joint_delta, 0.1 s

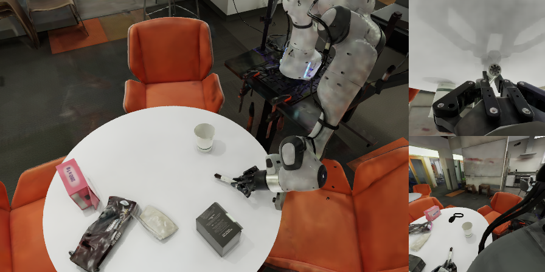R joints 65 71 -29 -87 -26 133 129, 565 270 27, 37 -66 -65, 86 51 -2, 18. Camera 1001 671 972, -38 -53 -76, -82 57 1

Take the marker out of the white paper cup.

R493525503531507498507482
